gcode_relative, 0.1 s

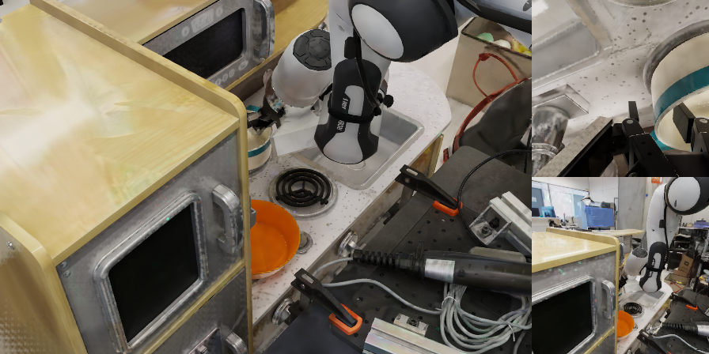R 698 -165 136, 47 -20 -86, 40 92 1, 39. Camera 34 556 991, 48 -51 -71, -73 -68 0

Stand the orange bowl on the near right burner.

G91 G1 X-5.1 Y2.9 Z13.0 A-0.2 B0.4 C-0.1 S38.4
